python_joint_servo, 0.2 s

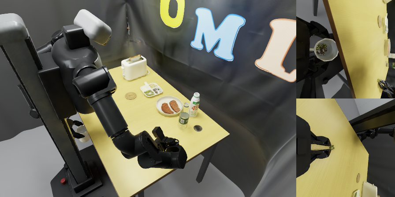R joints -14 -52 47 -59 -17 -50 78, 209 -242 12, -33 77 -55, 92 40 1, 11. L joints 60 20 -28 -78 -4 -33 22, -62 132 -85, 66 -24 -71, -34 -94 1, 80. Camera -121 -832 962, 41 64 -65, 85 -53 0
right.servo_j([-0.243, -0.900, 0.823, -1.033, -0.300, -0.871, 1.370])
right.gripper.move(0.011)
left.servo_j([1.051, 0.357, -0.485, -1.365, -0.074, -0.567, 0.379])
left.gripper.move(0.080)

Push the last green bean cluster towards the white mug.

right.servo_j([-0.219, -0.918, 0.828, -1.099, -0.281, -0.836, 1.332])
left.gripper.move(0.039)
